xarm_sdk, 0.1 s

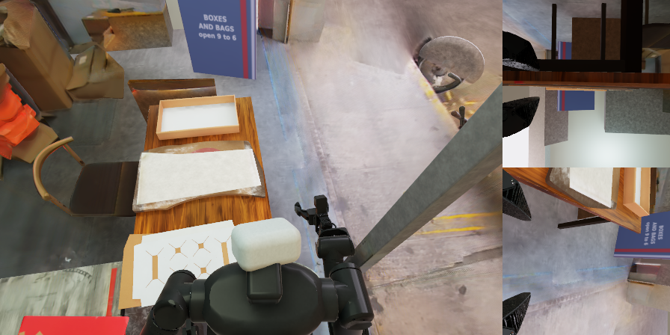R 494 -234 125, 82 11 -56, 15 -99 2, 92. L 87 311 4, 99 16 0, 0 1 100, 35. Camera -113 19 1376, 54 1 -84, -1 -100 -1
right.set_servo_cartesian([494.0, -233.6, 124.6, 178.3, -56.2, 10.0])
right.set_gripper_position(850)
left.set_servo_cartesian([86.9, 311.5, 3.9, 90.1, 0.4, 99.5])
left.set_gripper_position(320)

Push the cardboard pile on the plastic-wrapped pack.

left.set_servo_cartesian([92.7, 313.1, 3.9, 90.1, 0.1, 99.4])
